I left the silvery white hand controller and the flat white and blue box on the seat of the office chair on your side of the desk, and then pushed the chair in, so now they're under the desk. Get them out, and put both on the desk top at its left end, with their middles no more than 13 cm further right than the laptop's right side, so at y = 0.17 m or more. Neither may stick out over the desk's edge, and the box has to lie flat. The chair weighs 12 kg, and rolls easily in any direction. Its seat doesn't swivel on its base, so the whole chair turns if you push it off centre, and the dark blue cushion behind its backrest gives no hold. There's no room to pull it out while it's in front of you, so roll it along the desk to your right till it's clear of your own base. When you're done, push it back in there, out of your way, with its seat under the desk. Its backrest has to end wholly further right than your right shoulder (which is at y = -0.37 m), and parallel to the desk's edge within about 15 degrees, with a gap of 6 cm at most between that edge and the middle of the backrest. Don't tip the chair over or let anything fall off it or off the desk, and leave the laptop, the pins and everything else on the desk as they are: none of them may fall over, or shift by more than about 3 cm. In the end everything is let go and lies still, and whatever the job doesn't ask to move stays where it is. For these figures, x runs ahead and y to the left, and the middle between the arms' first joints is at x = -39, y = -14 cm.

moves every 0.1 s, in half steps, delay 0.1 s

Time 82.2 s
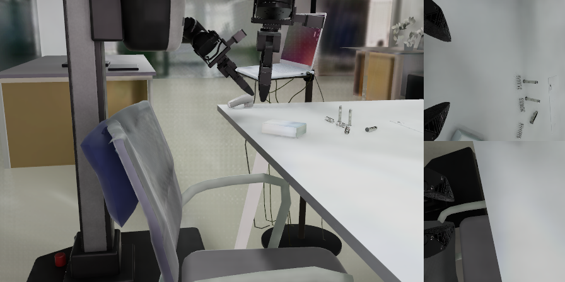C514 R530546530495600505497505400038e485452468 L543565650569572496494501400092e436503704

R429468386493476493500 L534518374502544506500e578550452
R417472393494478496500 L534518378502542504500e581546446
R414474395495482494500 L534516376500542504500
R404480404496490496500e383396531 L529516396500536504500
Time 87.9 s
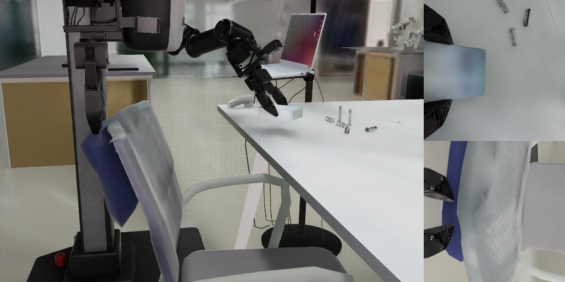C514 R445552465500600500514500401038e415414496 L559573612555576467449500414075e465515687

R556500505 L467496608502474500490
R578500506 L464496619502472500490
R601500512500494494500 L464496625500470500490e405488530
R621500518503494490500 L463498627500468500490e406486524
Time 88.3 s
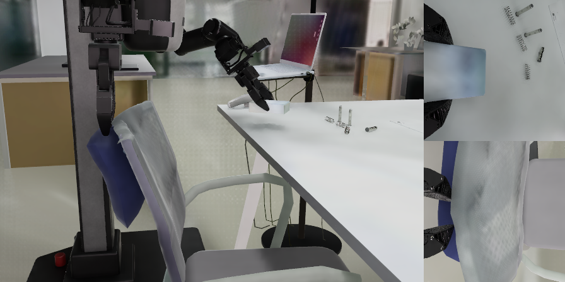C514 R452553464495600499512499401038e419417490 L553571634561576478467500406075e450512695

R627500520503494490500 L464502625500468500490
R623498516501494492500 L469504630502470500490
R615496512500496494500 L469508632502470502490
R608496509 L475510630502468502490e435480505
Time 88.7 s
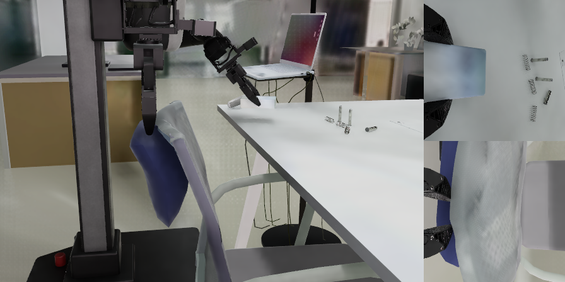C514 R471553467498600500514500401038e425422482 L547572656564576490485499401075e436509699

R606498503 L477514631502468500490e442488495
R608498503 L480514625502470500490
R612496505500496494500 L478518625502472502490
R612496507500496494500e577524466 L483518605500474502490
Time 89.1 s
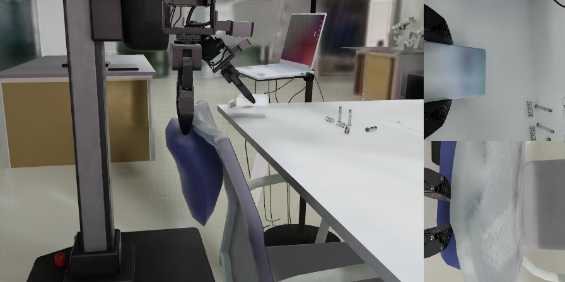C514 R488553468497600500514501401038e437429473 L543573680565576503506499400075e426505699

R610496507498498494500e577522470 L484520593502476502490e479504484
R596496504 L493534562500486500490e491510483
R582496503 L499548540500494500490
R566498501 L498552524
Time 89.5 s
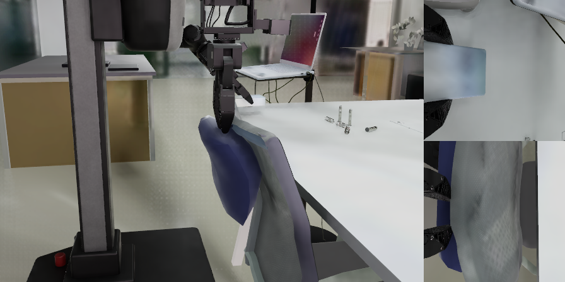C514 R507553470499600500515500401037e450434467 L542578695564576512518500402075e422505698

R556498503 L501546512
R550498502 L502526504500500502518
R546496502 L500512500500500502518
R540496501 L502502500500500500516
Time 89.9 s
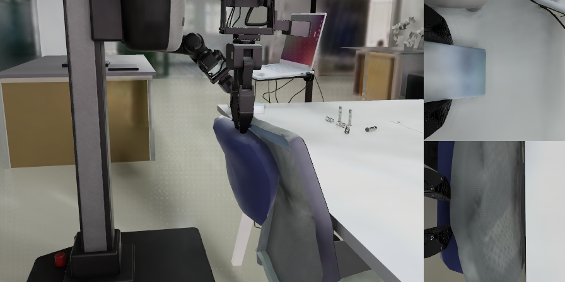C514 R516553470498600500515500401037e458438465 L542585698563576512518500402083e423506697

R532496503 L500502502500498500508
R502492496 L484486499
R481488492 L468468495
R469456491500500496525 L454448492
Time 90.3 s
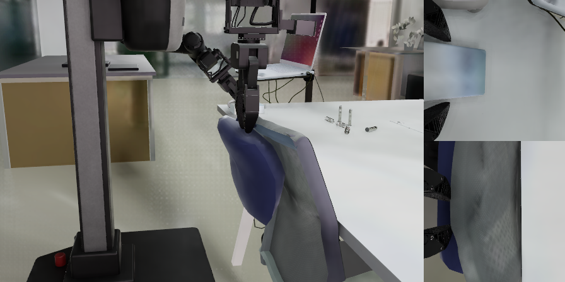C514 R516552470500600500515500401037e457437466 L539582697563577512519499402092e420504697

R464432497500500500525 L448438494
R486418495500500498520e462454517 L450440494
R494420498500500498508e475452516 L454444496
R495452494 L472468500e469488489
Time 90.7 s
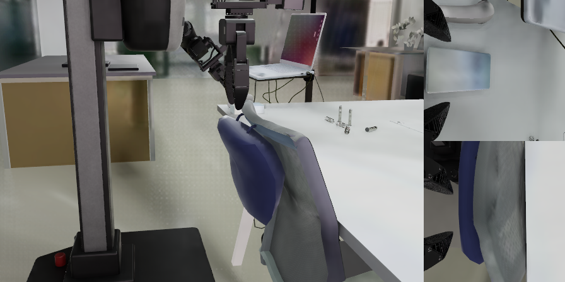C514 R511540469500600501515501401061e450432468 L531572695563576512519499402092e413500698

R498484498 L488488503e487500489
hold
hold
hold
